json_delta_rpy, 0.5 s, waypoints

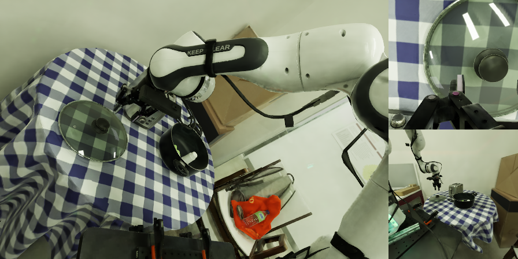R 531 227 142, -6 1 -100, -2 100 1, 60. Camera 18 512 612, 62 -64 -46, -15 -67 73

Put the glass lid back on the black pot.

{"arm": {"position": {"x": 7.1, "y": 24.4, "z": -10.3}, "rotation": {"roll": -0.3, "pitch": -3.7, "yaw": -2.1}, "grip": 0.68}}
